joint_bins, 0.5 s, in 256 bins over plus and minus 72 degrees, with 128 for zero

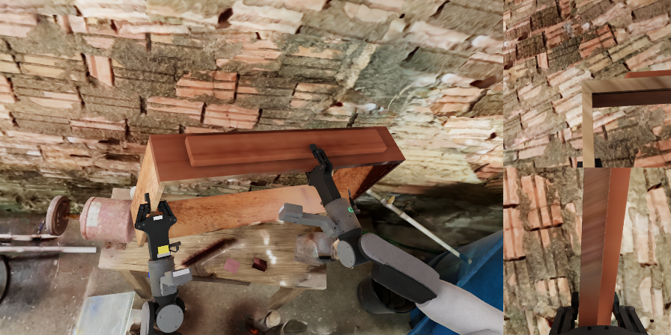R joints 68 50 -73 -112 -3 44 -2, 603 -92 431, 96 27 -2, 7 -20 98, 39. L joints 8 8 -1 -118 13 -2 11, 496 287 415, 89 14 44, 28 -93 -26, 15. Camera 158 180 1179, 47 -14 -87, -6 -99 13

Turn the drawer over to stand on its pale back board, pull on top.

127 127 121 128 120 130 127 0 134 129 133 141 124 108 141 0
